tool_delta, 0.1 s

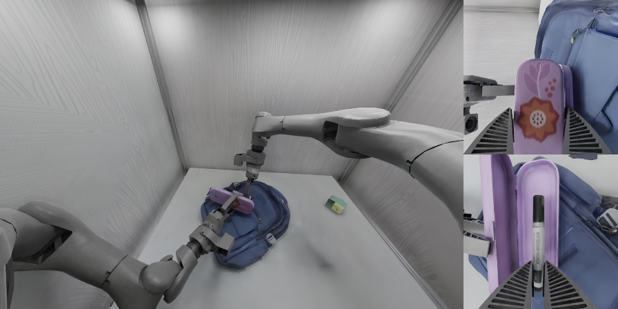R 72 539 436, -17 94 -29, 28 33 90, 15. L 9 534 387, 53 18 83, -15 98 -12, 83. Base. Camera 675, 0 55 83, 100 0 0

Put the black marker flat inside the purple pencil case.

R499499504500500500495 L500500500500500500494 B500500500
